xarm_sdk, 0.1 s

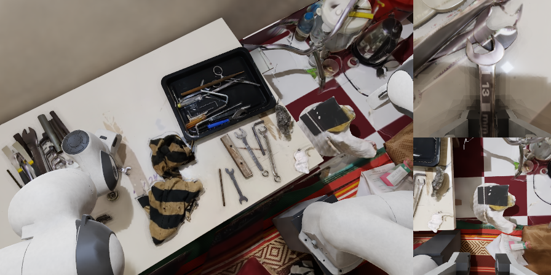R 219 -573 297, -1 0 -100, -6 -100 0, 23. L 518 195 17, 0 0 -100, 68 -73 0, 13. Camera 170 18 1015, 26 -15 -95, -50 -87 0
right.set_servo_cartesian([219.2, -572.8, 297.4, -179.8, 0.8, -3.2])
right.set_gripper_position(248)
left.set_servo_cartesian([517.7, 195.2, 16.7, -179.9, 0.1, 43.1])
left.set_gripper_position(142)

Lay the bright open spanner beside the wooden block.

right.set_servo_cartesian([219.3, -573.0, 297.5, -179.8, 0.9, -3.3])
right.set_gripper_position(249)
left.set_servo_cartesian([516.4, 193.7, 72.4, -179.8, 0.2, 43.3])
left.set_gripper_position(0)
